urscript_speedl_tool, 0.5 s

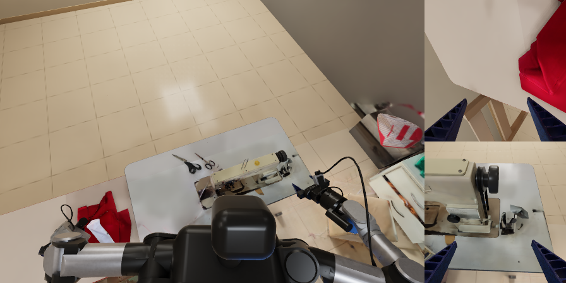R 463 1032 342, -33 58 74, 91 0 40, 103. L -745 1163 11, -63 75 -21, 77 64 2, 85. Camera 1290, 1 88 48, 100 -1 0

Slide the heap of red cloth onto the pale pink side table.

halt
